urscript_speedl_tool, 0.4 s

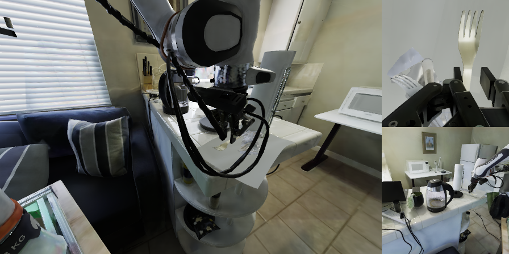R 129 197 343, 14 98 13, -64 -1 77, 28. Camera 227, 1 43 90, 100 -3 0

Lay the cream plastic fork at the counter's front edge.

speedl(in_tool([0.001, 0.000, 0.005, 0.00, 0.00, 0.00]), a=5)
rq_move(174)
